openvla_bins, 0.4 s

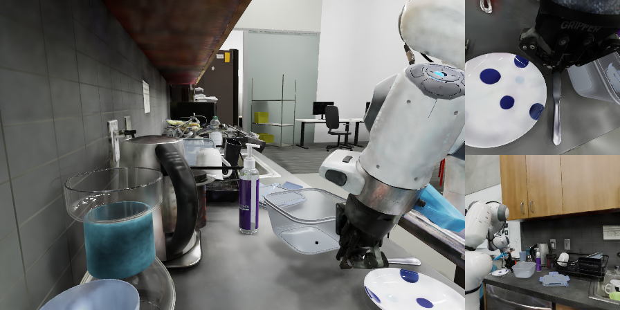R 205 189 496, -6 81 59, -11 -59 80, 14. Camera 304, 0 -98 -19

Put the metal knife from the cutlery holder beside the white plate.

128 128 128 128 128 128 1
